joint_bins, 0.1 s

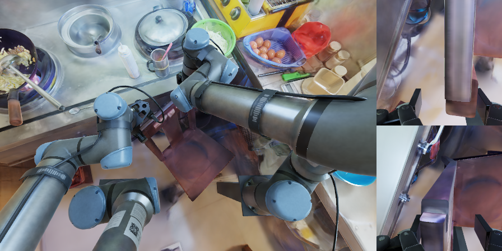R joints -46 -107 -111 -52 96 89, 454 -8 80, -7 7 -99, -71 -70 0, 65. L joints -82 -65 -150 -51 92 52, 270 219 79, 5 4 -100, -71 -70 -7, 65. Camera 68 12 765, 32 -2 -95, -3 -100 2

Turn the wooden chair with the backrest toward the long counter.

128 129 127 128 127 130 187 127 125 129 130 128 130 187
